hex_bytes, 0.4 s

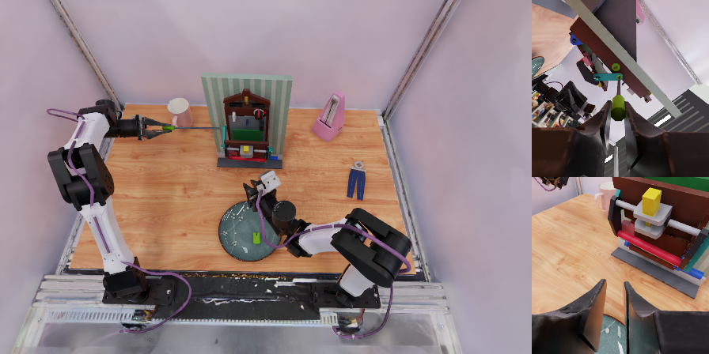R -34 759 418, -55 -1 83, 83 1 55, 19. L -306 717 600, 90 30 31, -2 -69 72, 15. Camera 917, 2 86 50, 100 -2 0

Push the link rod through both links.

800800800800800800C4385680678D802808803FFF
